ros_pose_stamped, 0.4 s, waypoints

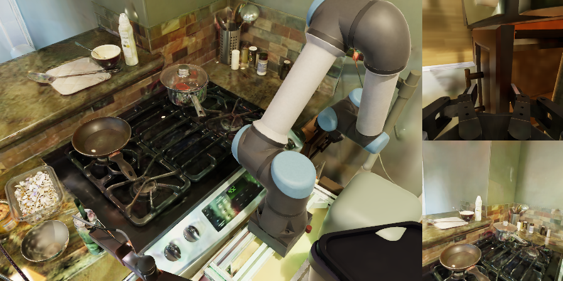R 501 121 139, 13 34 -93, 0 94 34, 45. Camera -534 -210 1052, 52 50 -69, 69 -72 0
pose: {position: {x: 0.5010, y: 0.1214, z: 0.1391}, orientation: {x: 0.012, y: 0.983, z: 0.173, w: 0.064}}
gripper: {position: 0.0452}

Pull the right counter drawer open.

pose: {position: {x: 0.4957, y: 0.0955, z: 0.1411}, orientation: {x: 0.010, y: 0.990, z: 0.127, w: 0.057}}
gripper: {position: 0.0393}
